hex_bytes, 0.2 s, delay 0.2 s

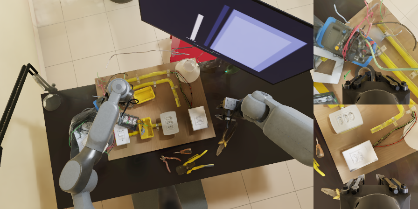R 291 951 89, -14 99 2, 18 0 98, 33. L -163 1081 177, -9 99 5, 48 0 88, 13. Camera 1111, 0 99 13, 100 0 0

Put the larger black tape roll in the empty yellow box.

800800800800800800A1A7728267AE7F97FF7FFFFF
